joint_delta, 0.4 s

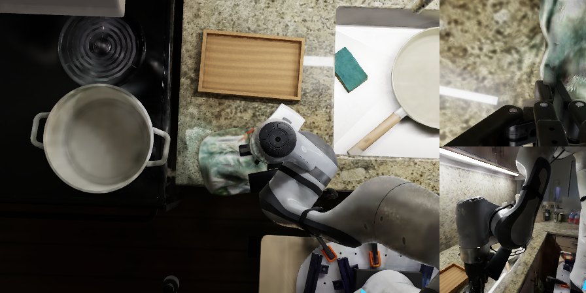R joints 1 12 40 -139 -18 149 45, 361 336 41, 1 -2 -100, -22 98 -2, 9. Camera 265 449 1400, 7 0 -100, 4 -100 0

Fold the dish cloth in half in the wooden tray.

R462577521647484402146491
